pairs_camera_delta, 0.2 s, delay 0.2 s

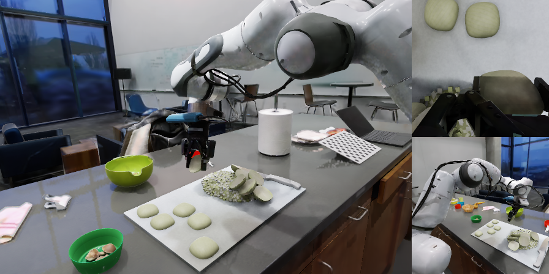R -34 105 843, -7 100 -4, -74 -3 67, 67. Camera 429, -4 -97 -26

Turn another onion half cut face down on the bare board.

position x=-28 y=+13 z=-11 rotation rx=+17.9 ry=-0.6 rz=-12.3 grip=-19
